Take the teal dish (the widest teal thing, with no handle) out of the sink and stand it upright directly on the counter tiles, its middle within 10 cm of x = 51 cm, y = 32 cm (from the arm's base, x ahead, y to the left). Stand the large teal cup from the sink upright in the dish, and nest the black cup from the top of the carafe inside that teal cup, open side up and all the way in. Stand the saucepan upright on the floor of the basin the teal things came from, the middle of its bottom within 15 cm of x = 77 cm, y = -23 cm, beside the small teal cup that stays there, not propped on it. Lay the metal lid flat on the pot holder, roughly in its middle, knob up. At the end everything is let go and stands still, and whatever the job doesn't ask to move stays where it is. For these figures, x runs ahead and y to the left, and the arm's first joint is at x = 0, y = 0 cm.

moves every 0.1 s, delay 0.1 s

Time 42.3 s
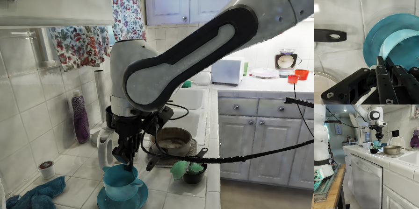C521 R475594369491600498466495406003e589490337

R498501500
R497501500
R497501500
R497501500
R497501500
R497510502501500499497
R497519503502500498497
R496525503
R495527502
R493523502
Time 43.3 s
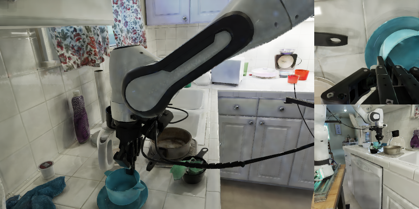C521 R476599369494600498466496406003e587491337

R493520501
R494512501
R494506500
R495502499501500503525
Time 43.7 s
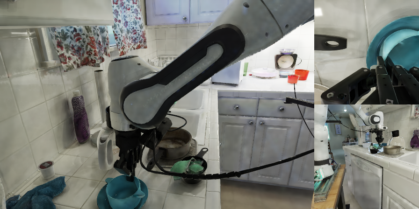C521 R475604370495600499466497406003e584493337

R495501499501500503525
R495501499501500502523
R496502499501500502514
R497502499501500502505
